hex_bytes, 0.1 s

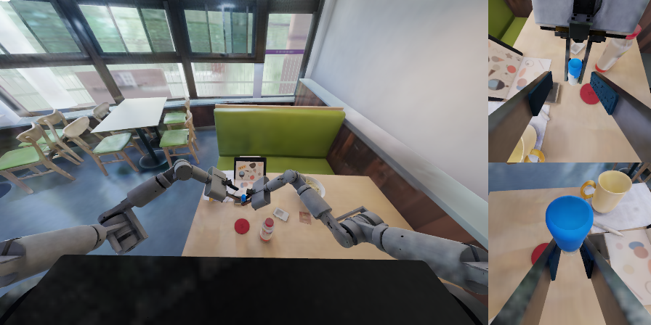R 7 697 422, -63 77 6, 10 1 99, 24. L -34 623 426, 69 72 7, 9 1 -100, 52. Base. Camera 843, 1 68 73, 100 -1 0

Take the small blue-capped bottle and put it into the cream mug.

800800800800800800DA97FB82088E7F37FC80D72E800800800
